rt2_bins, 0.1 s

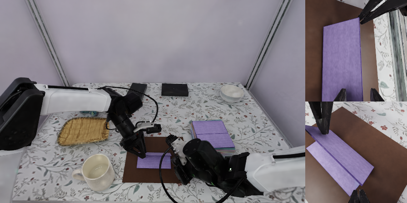R 219 -80 47, 55 51 -66, 69 -72 3, 0. L 242 35 59, -42 -54 -73, -88 3 48, 28. Camera -81 -20 578, 77 4 -64, 4 -100 -1

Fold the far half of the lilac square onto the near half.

0 127 119 131 117 132 135 255 125 128 124 133 122 125 170
